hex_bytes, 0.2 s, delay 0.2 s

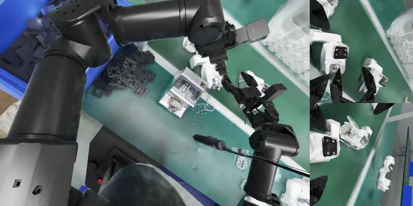R 489 595 202, -11 47 87, 99 0 13, 92. L 388 528 231, 66 74 12, 18 0 -98, 92. Camera 752, 20 98 8, 98 -20 0

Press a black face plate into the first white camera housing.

7F780B7F47F4802800000800800800800800800007
